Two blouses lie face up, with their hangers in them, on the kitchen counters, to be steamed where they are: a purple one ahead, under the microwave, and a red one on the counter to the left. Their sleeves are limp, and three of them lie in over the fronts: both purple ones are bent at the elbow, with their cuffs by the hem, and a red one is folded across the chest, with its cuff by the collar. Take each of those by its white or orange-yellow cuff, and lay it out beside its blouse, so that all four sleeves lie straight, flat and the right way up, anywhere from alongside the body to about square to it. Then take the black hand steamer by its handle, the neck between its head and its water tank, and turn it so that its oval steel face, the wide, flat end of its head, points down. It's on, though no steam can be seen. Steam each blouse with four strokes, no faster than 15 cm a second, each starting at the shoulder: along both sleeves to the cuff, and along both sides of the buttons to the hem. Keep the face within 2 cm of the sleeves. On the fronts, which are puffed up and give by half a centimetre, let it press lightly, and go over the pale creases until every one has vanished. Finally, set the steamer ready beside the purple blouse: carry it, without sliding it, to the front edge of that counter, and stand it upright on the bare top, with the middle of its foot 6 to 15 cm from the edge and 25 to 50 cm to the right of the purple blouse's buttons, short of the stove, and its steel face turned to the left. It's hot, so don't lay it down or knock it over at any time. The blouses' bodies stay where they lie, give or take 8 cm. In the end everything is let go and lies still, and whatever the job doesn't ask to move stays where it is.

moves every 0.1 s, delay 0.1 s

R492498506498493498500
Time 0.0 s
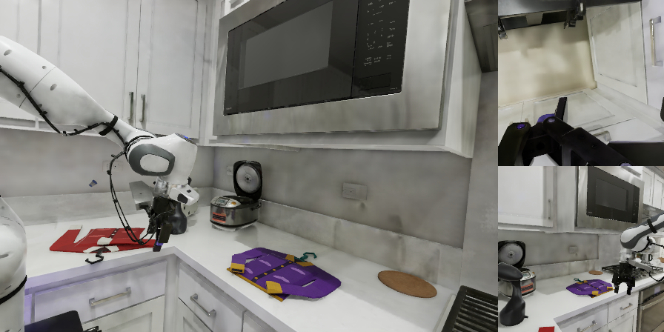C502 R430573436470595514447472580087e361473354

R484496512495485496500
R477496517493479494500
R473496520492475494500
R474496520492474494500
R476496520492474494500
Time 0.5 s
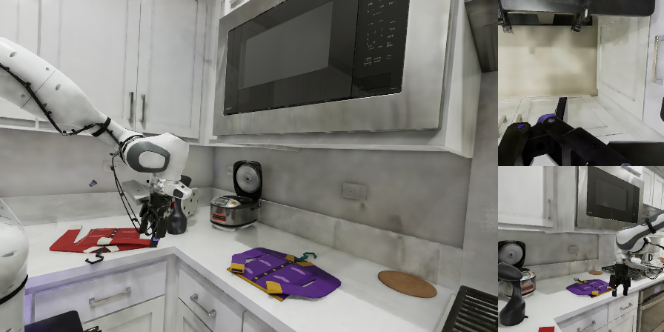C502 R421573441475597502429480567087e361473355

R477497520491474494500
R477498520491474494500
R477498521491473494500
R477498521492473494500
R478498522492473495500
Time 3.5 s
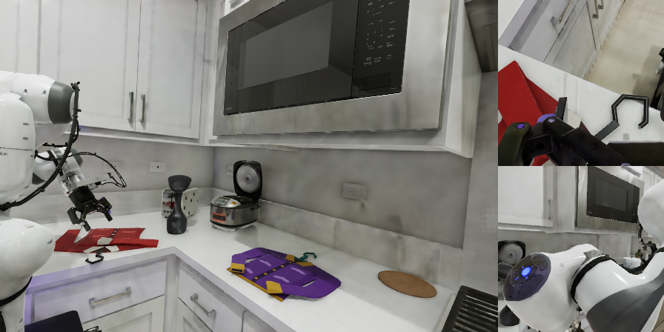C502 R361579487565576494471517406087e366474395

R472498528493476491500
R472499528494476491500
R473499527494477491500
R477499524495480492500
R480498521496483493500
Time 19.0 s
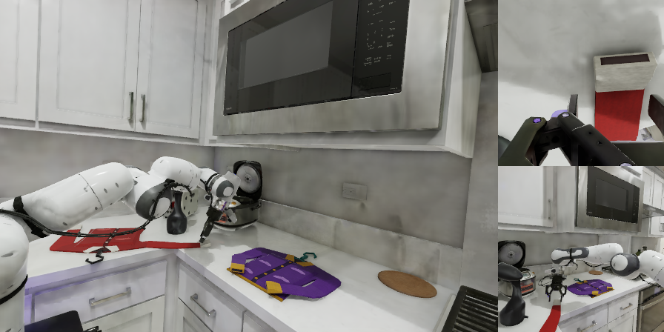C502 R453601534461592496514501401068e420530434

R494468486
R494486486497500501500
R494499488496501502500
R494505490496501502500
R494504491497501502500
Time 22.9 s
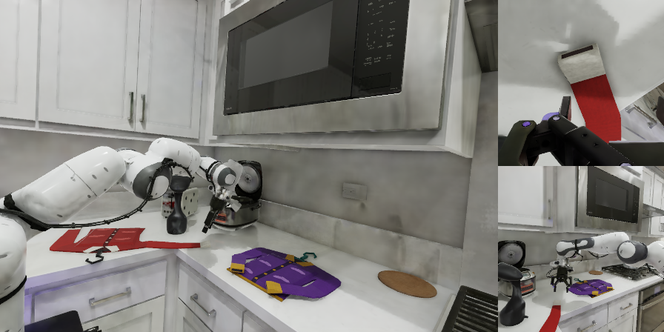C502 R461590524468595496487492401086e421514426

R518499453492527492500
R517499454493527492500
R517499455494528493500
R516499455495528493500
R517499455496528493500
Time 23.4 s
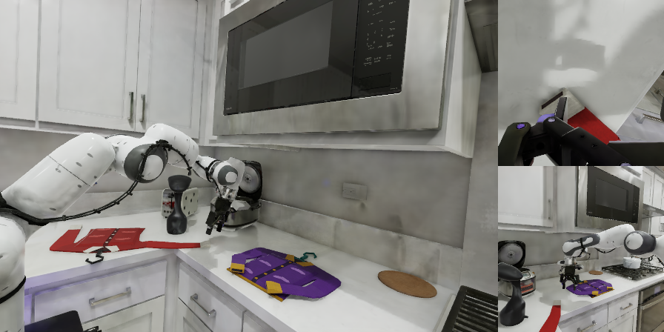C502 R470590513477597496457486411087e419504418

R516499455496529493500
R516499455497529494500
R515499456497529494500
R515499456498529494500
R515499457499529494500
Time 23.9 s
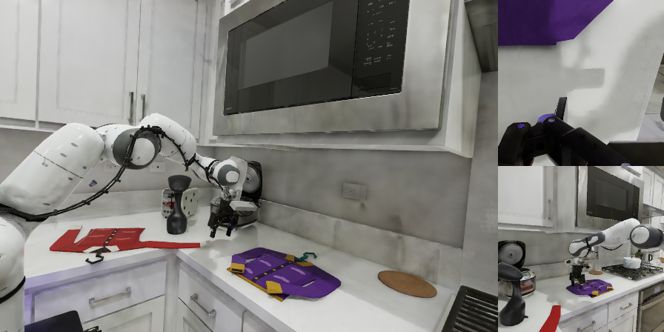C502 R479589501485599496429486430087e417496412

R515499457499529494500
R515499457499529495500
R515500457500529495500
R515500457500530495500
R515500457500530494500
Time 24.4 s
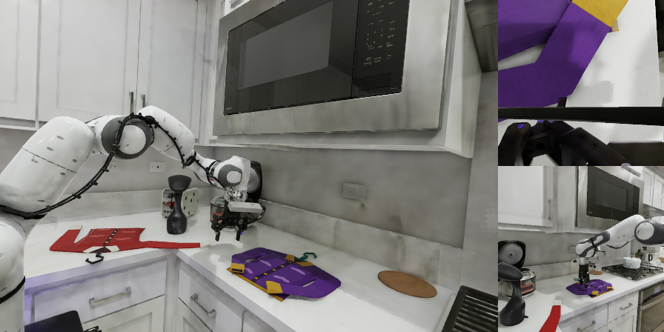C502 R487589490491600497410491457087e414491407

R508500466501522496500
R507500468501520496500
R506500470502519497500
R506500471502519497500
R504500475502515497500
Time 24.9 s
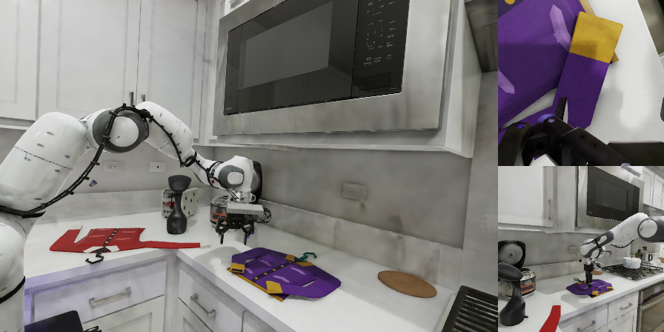C502 R493589482495600498402495480087e413489404

R502501476502513498500
R501502478502512498500
R501502479502512498500
R501502479502512498500
R501502479502512498500
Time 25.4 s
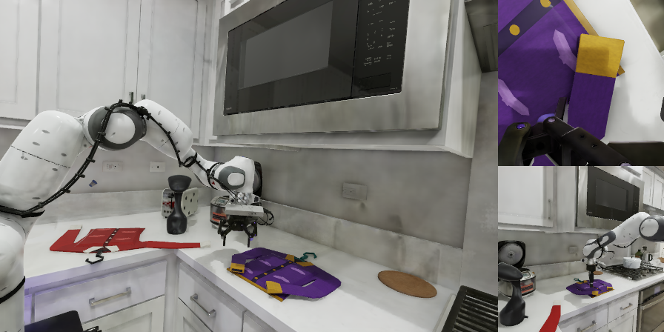C502 R496590478497600498400497491087e412488403

R501502479501511498500
R500502479501510498500
R499501482501508498500
R497501484502506499500
R496500485502505499500
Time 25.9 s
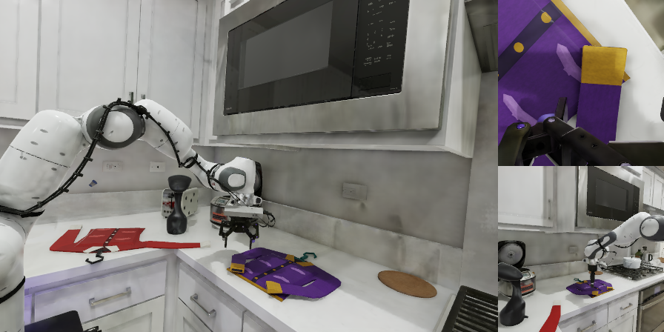C502 R497590476498600498400498498087e412487402

R496500486502504499500
R496500486502504499500
R496500486501504499500
R494501486501504500500
R493504489
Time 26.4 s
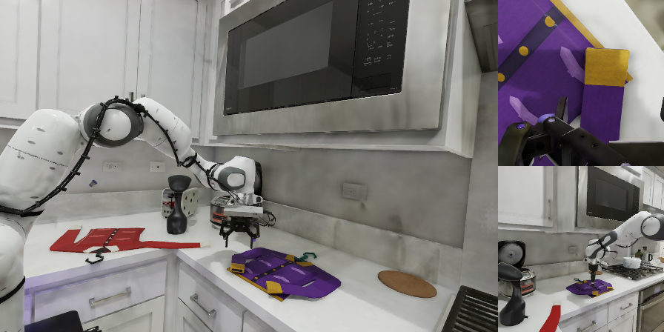C502 R498589474500600500400500501087e411486401

R493506493
R494507497
R497505500
R499503502
R501501503
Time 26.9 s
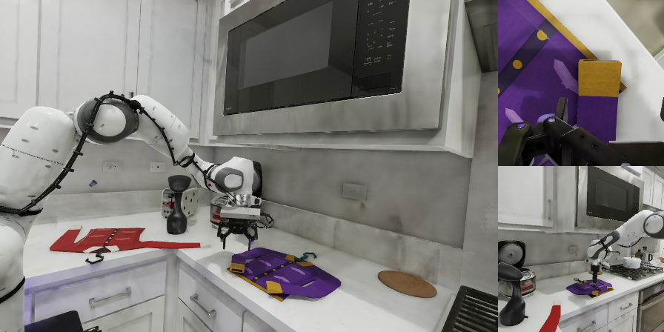C502 R496590472499600500400499502087e410484399

R502500503
R502500503
R502500503
R502500503
R502500502
R502500502
R502500502
R502500502
R501500502
R501501502
R500502501
hold
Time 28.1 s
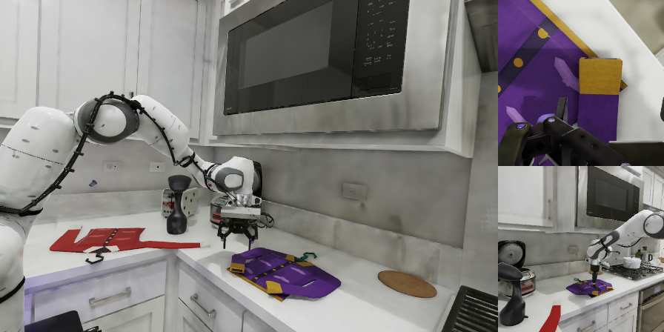C502 R496590473500600500400499502087e410485399

hold
hold
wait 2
R501508497
R503516496499499500500
R506525494
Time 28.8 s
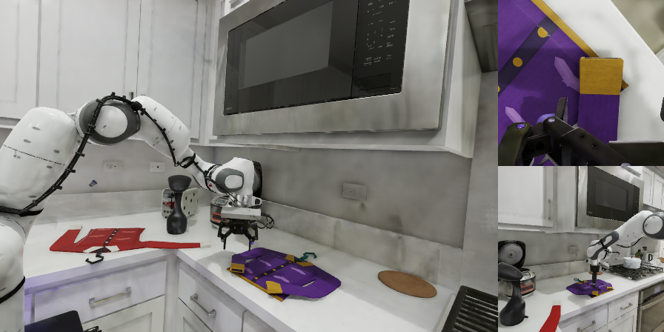C502 R496591473499600500400499502087e411486400

R508530492500498500500
R509532493
R507531494
R504526495
R502522496
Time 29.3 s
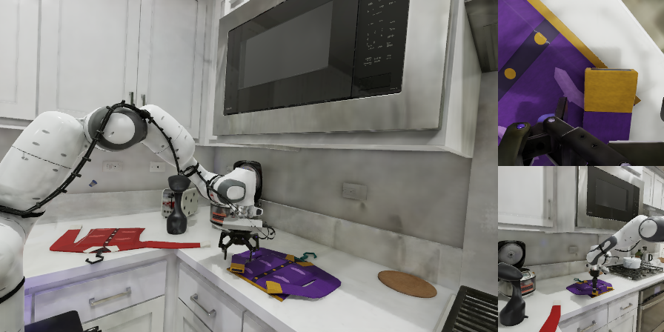C502 R498602472498600499400498502087e414489403

R501515496
R501511495
R500506495501499498460
R500503494501499498460
R500502494501499499460
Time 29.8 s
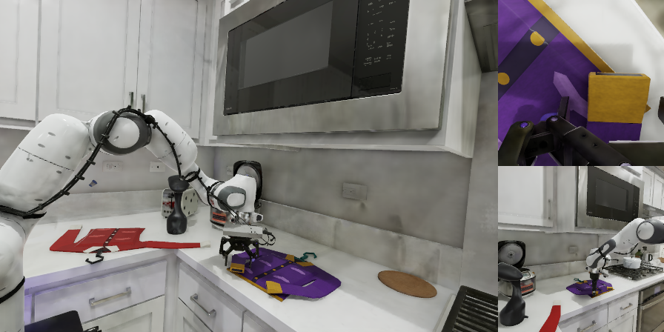C502 R498606472498600499400498502074e416490404

R500502494501499499460
R500502494501499499460
R499502494501499499460
R499501494501499499460
R499500494500499499460
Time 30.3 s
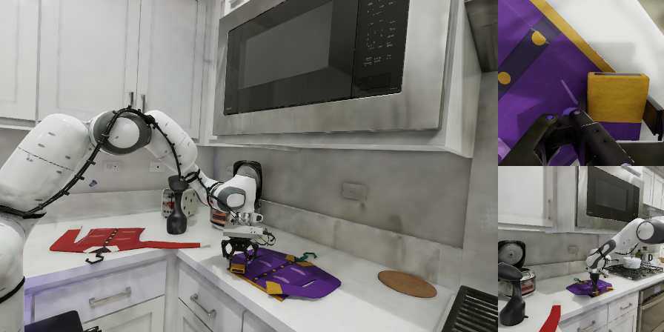C502 R499606472499600500400499501051e416490404

R499500494500500500460
R498500494
R498500495
R498500495
R499500497
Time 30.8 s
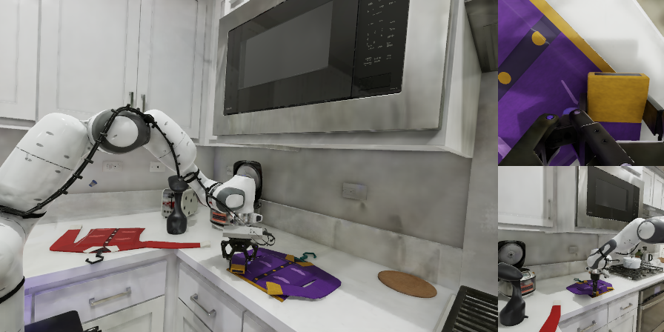C502 R499606471499600500400499501051e415489403

R491493500500507500490
R483487502500514500490
R474487506499521500490
R468489510499525500490
R466491515499527499490
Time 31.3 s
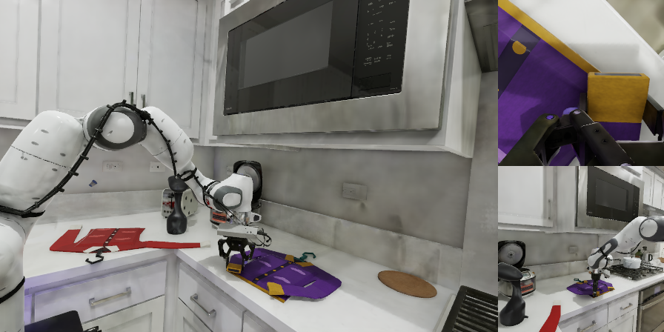C502 R493605470498600500401498516051e412487402

R465493518500528499490
R465495520500528499490
R466495522500528499490
R468496524500529499490
R469496526500529499490
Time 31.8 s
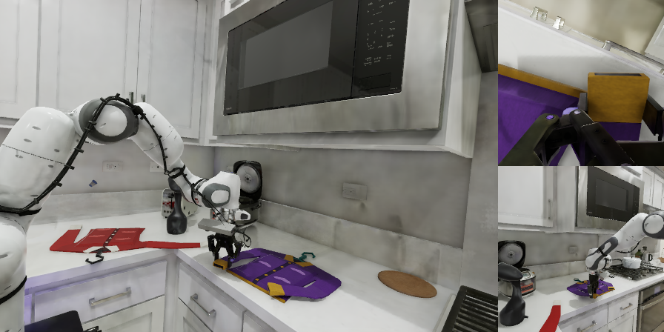C502 R481604476498600499412499548051e406484402

R471498528501529499490
R472501529501529499490
R474503531500529499490
R475504533500529499490
R479506532500525499490
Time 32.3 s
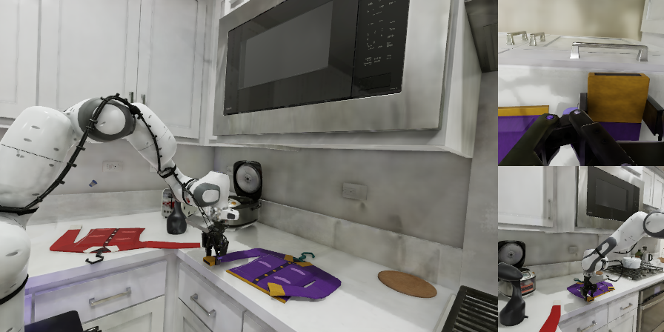C502 R471605483498600499434499575051e403484405

R484509530500521499490
R491509523500514499517
R496507518500509499517
R499504515500506499517
R501501514501504499511
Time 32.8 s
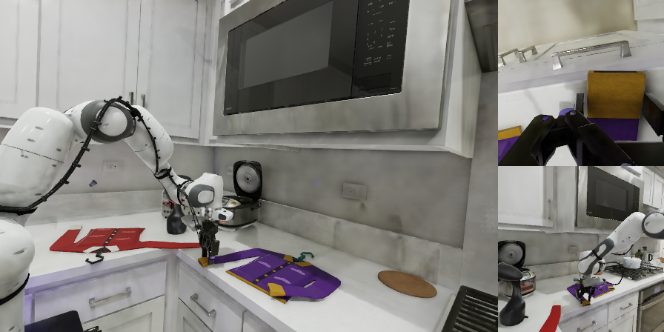C502 R467608487498600499447500585067e402484407

R501500514501503499500
R500500514
R500500513
R501500511
R503500508
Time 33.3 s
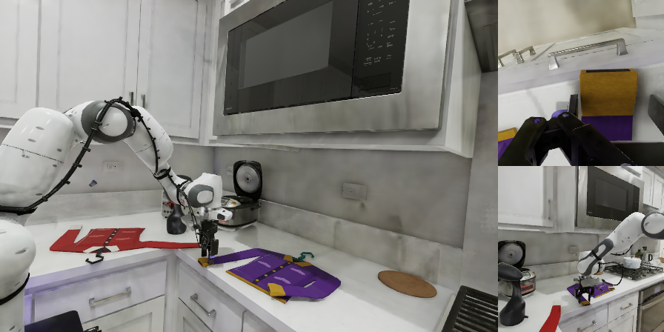C502 R466608490499600500449500586068e401485408

R504501504
R503501501
hold
R499487499
R498474499
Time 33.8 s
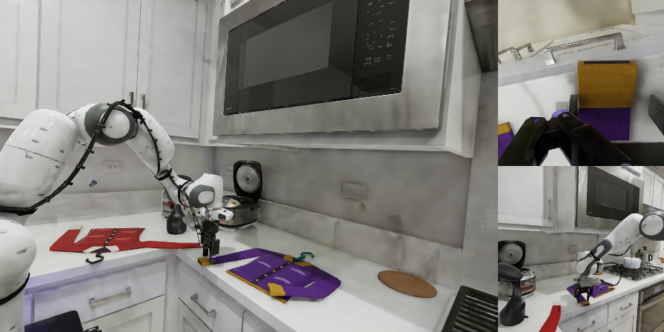C502 R468608492500600500449500586068e402485409

R507459490499503501506
R515448480499506501506
R524454470499508501511
R528465464499508501506
R528479463499508501505
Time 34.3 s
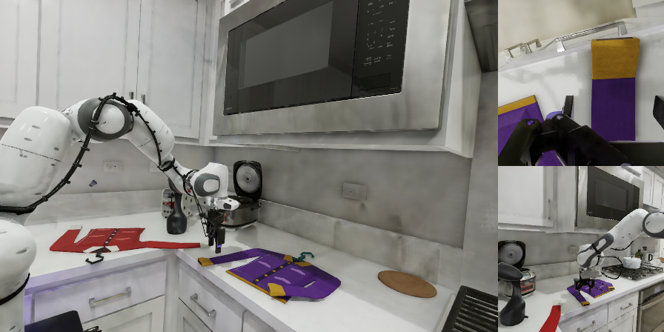C502 R476594487501600500455500589081e401483405

R528489463499507501506
R528493464500507502507
R527494466500506502500
R529494466500506502500
R531494466500505502500
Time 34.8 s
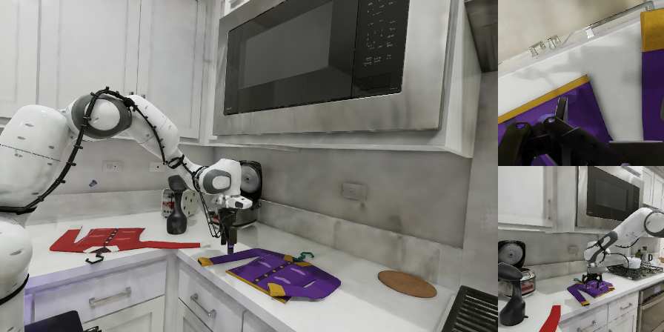C502 R489592475501600500466500594087e403483402

R530496468499505502500
R532497468499505502500
R533499468499505502500
R532500470500504502500
R533500469500504502500
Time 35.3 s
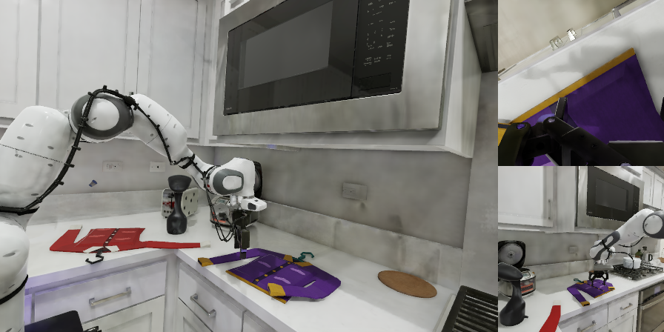C502 R502591464501600500476500597087e407484400

R534499469500504502500
R533499470500504502500
R534498469500505502500
R534499470500505502500
R532499471500504502500
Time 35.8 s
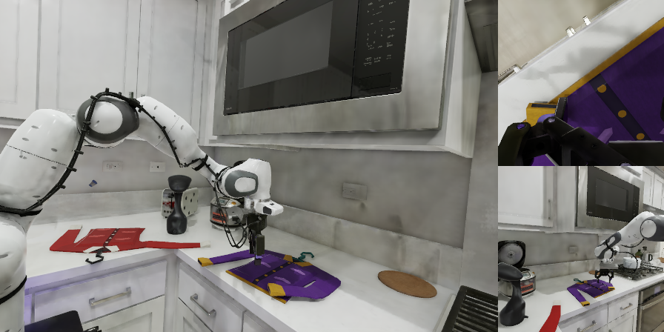C502 R515590452502600500485500599087e412486400

R523499479500502502500
R520500482500502502500
R516500485
R515500486500501502500
R513500486
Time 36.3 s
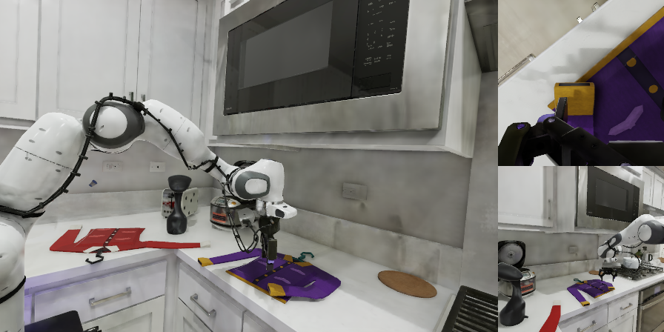C502 R524590446502600500490500600087e417489400

R511500487500500503500
R509500488500500503500
R509500490
R508500490500500502500
R508500490
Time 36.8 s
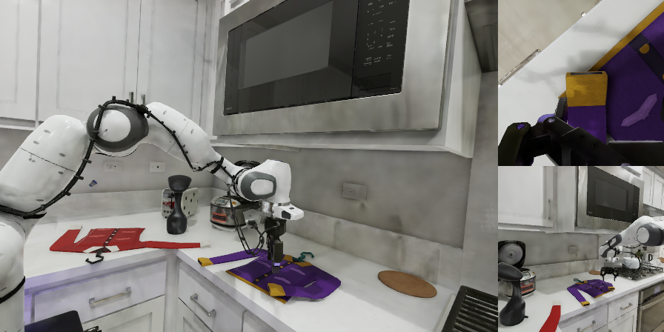C502 R528590443501600500493500600087e419491400

R506500490
R504500492
R501499494
R500499495
R499499495
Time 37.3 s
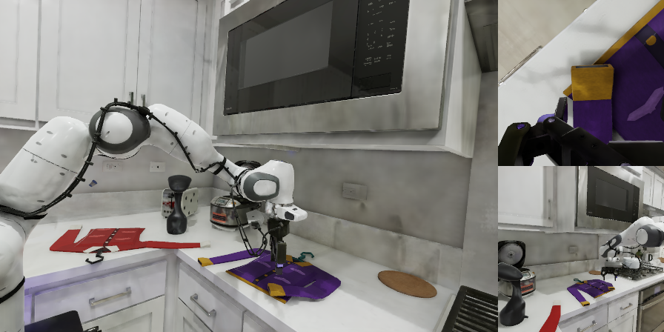C502 R530590442501600500494500600087e420492400

R499499495
R499500496
R500500497
hold
hold
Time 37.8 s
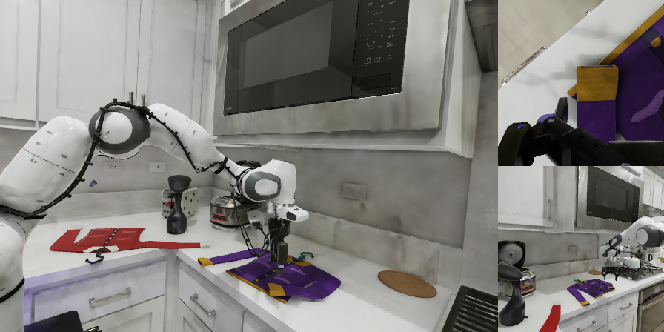C502 R530590440499600500492500600087e421492399

R499500502
hold
hold
hold
hold
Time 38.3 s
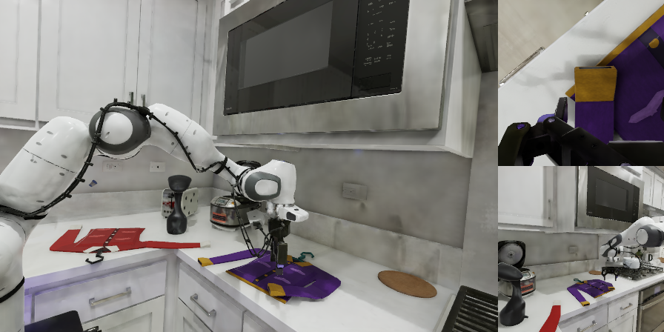C502 R529590441499600500492500600087e421493399

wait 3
R501508496
R502517492
R503525489
R503531487500499499500
R503533491
R501533496
R499528499
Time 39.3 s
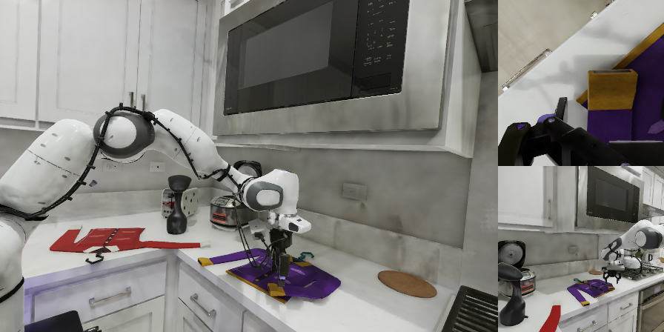C502 R531600437498600499492501600087e424495400

R499523501
R499516501
R499511500
R499506499501499498460
R499504499501499498460
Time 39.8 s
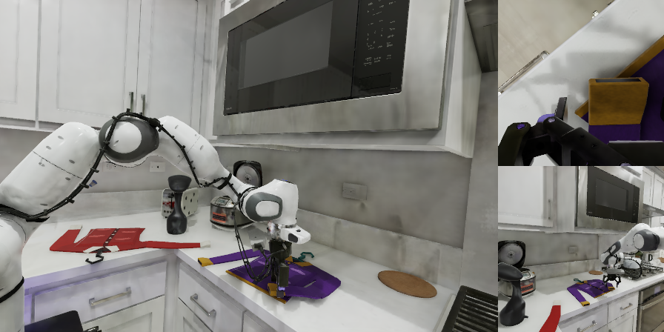C502 R530606437498600499492501600083e425497401

R499503499501499498460
R499503499501499498460
R499503499501499498460
R499503499501499498460
R499502500501499498460
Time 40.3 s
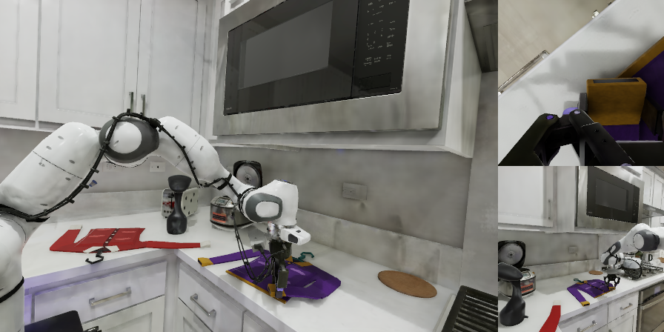C502 R531606437498600499492501600051e425497401

R498501500501499499460
R498500500501499499460
R498500500
R498500500
R498501500
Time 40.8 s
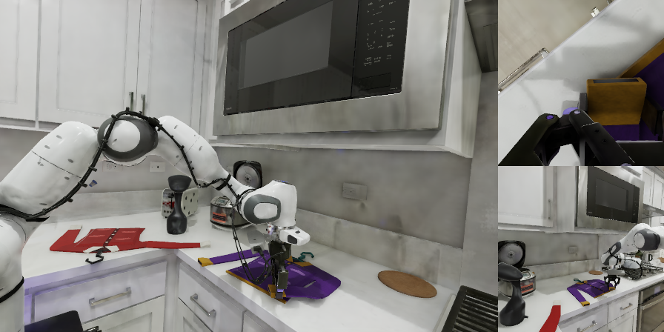C502 R531606437500600500491500600051e425496401

R498501501
R499494493500494501490
R501488485500487501490
R504488476500480501490
R506489471500477501490
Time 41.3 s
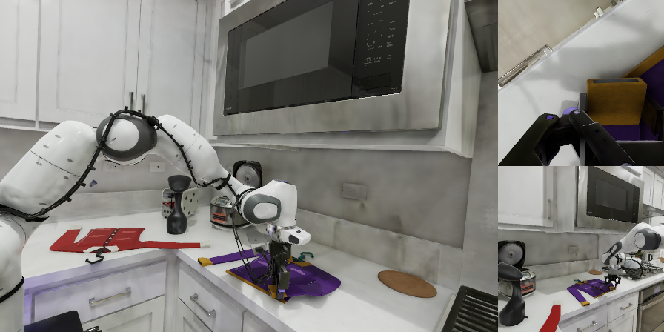C502 R531605434500600501480500598051e425495399

R508491469499475501490
R509492468499475501490
R511493469499474501490
R514493469498474501490
R517495469498474500490
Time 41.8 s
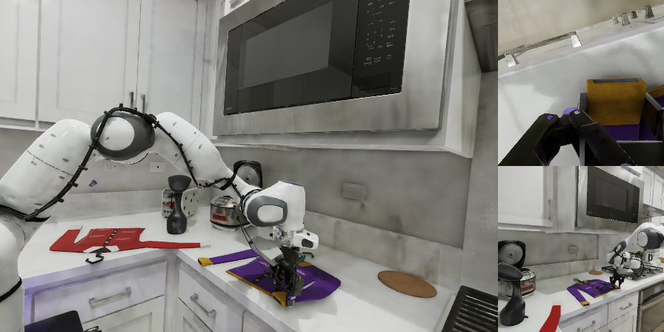C502 R535605423500600502449498586051e427495394

R521497470498474500490
R524500471498474500490
R528503472497474501490
R528508475497477501490
R527511479497480501490
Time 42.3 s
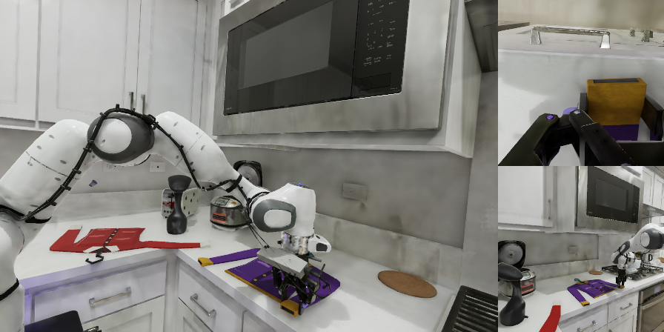C502 R541606414501600503424499565051e430497390

R521509486497487502517
R515504490497493502517
R511500494497497502517
R509497496497499501511
R509496496497500501500
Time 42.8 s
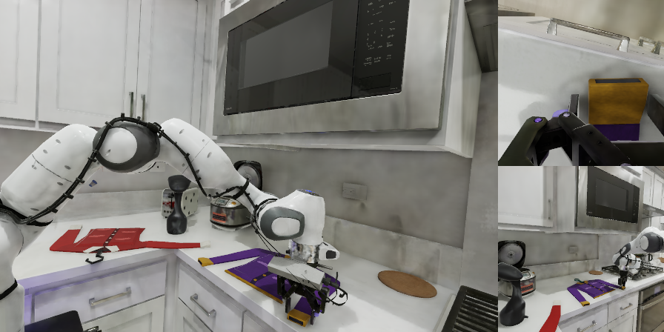C502 R544609411500600503417499556069e434500389

R508496495497500501500
R509496496
R508497498
R506497500
R503498501
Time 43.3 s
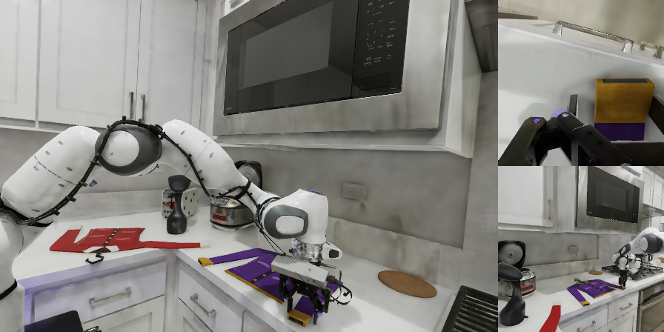C502 R545608410499600500416499555069e435502389

R501499501
hold
R499487500
R499475500
R499458500
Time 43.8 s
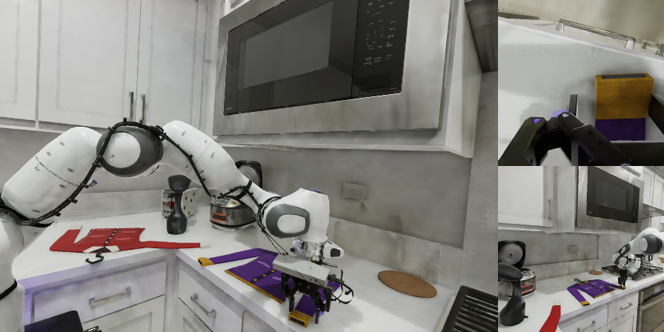C502 R546607410499600500417500556069e435502389

R497446499
R496455498
R494470498
R494487497
R494497497
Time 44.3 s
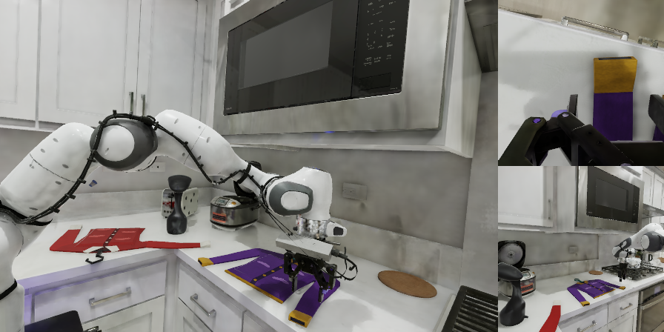C502 R547593411500600500417500556069e433499388

R495500498
R495500498
R495500498
R495500498
R496500499
R496498500
R497497501
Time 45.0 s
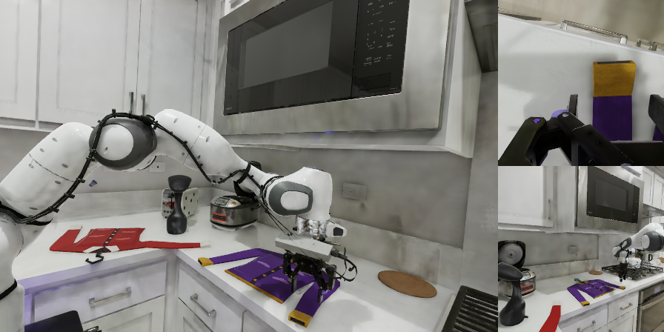C502 R546594410499600500417499556069e432498388

R498497501
R499498501
hold
R502501501
R503502501
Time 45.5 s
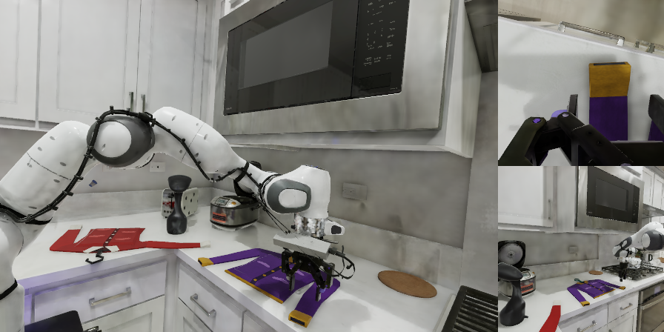C502 R545592410499600500417499556069e431497388

R503502501
R502502501
R502501501
R502501500
hold
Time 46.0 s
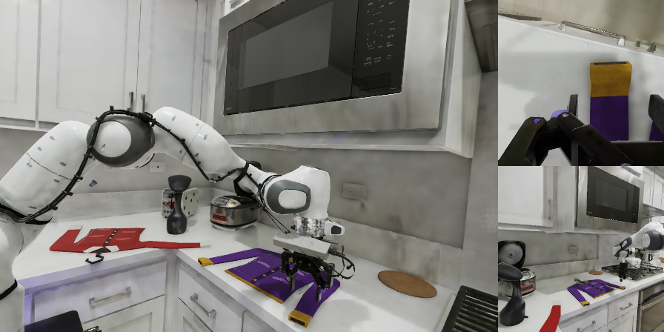C502 R546593410499600500417500556069e431497388

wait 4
R488494504505503501506
R475487508511506503506
R467483509513508503500
R459480514515509504506
R455480520516510505506
R454482525515510506505
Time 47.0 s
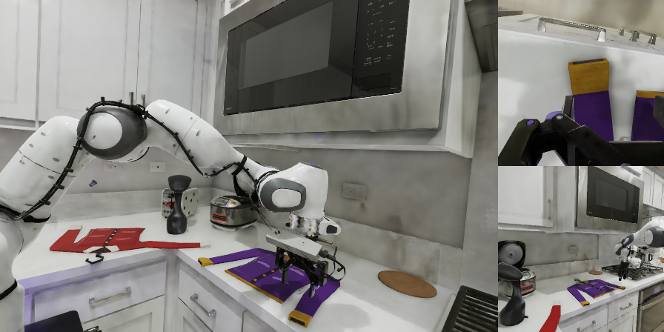C502 R538589414496599514422488562081e427492386

R454484530515511506506
R454486533515512507506
R456487532514512507506
R457487532514512508500
R457487533514513509500
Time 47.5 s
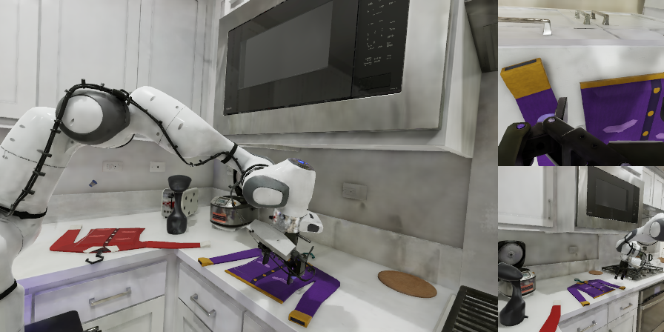C502 R524585426491594532432471567087e419485383

R459487531513512509500
R459487532512512510500
R459487533512512511500
R461488532511512511500
R460487533511512512500
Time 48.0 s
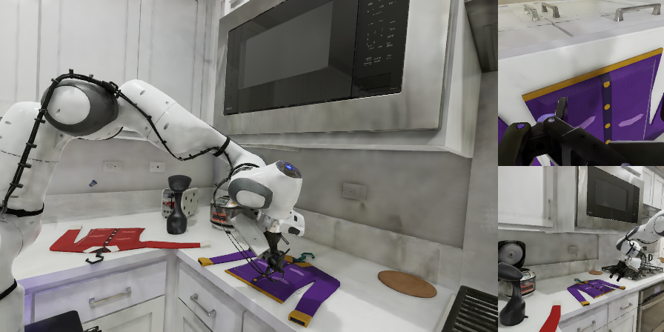C502 R512582439485586548445452569087e413482382

R459487533511512513500
R461487532511512512500
R460487532510511513500
R459486533510511514500
R461487532509511514500
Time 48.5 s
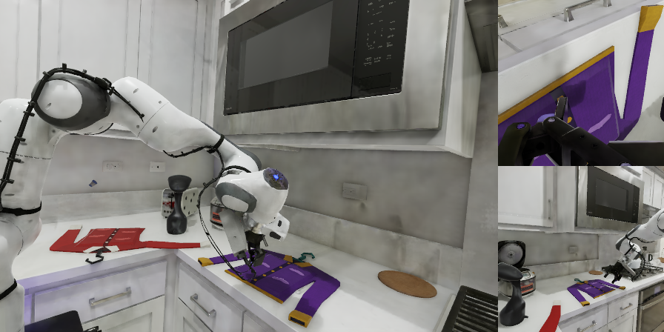C502 R501580451481576562463436567087e408479382

R459486534509511515500
R458486535508511516500
R461486533508510515500
R460486533507510516500
R460486534507510516500
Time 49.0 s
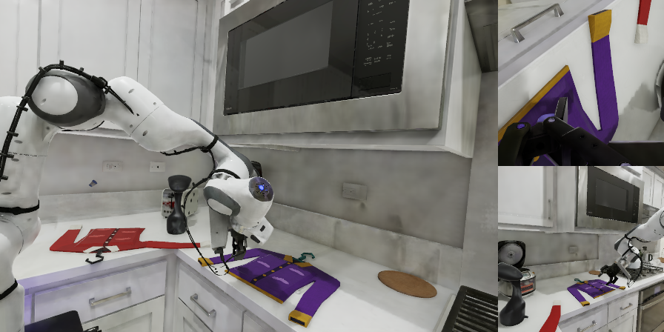C502 R489577463477565572483424563087e404477382

R462486531507509516500
R461486532507509516500
R461486533506510517500
R463486531506509517500
R462486532505509517500
